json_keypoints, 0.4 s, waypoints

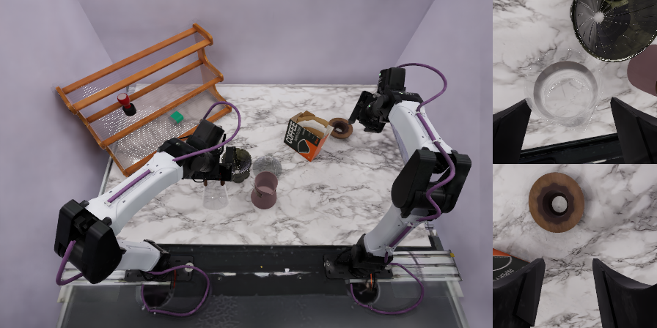R 444 -358 143, 55 -11 -83, -41 -90 -16, 56. L 257 137 125, 42 -16 -89, -13 -98 12, 89. Camera -112 44 852, 49 -1 -87, -1 -100 0
{"right": {"points": [377.3, -345.2, 242.0, 459.3, -324.1, 148.8, 428.0, -392.3, 136.9]}, "left": {"points": [206.4, 157.2, 232.4, 250.1, 83.9, 132.0, 263.8, 190.9, 118.7]}}

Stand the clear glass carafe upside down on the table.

{"right": {"points": [377.3, -345.2, 242.0, 459.4, -323.9, 148.9, 428.0, -392.5, 136.9]}, "left": {"points": [211.6, 155.8, 205.6, 253.5, 84.0, 103.3, 268.0, 191.8, 91.9]}}
